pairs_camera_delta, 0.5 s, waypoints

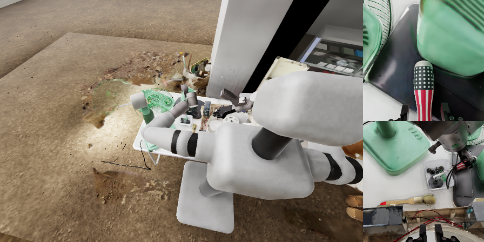R 210 -43 812, -68 23 70, 27 -80 53, 11. L 27 -104 1044, -11 9 99, 97 -19 13, 43. Camera 891, 0 -55 -84

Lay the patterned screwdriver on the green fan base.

R: position x=+0 y=+0 z=+0 rotation rx=+0.1 ry=+0.0 rz=+0.0 grip=-1 | L: position x=-4 y=+1 z=+14 rotation rx=-0.1 ry=-0.2 rz=+0.0 grip=+1
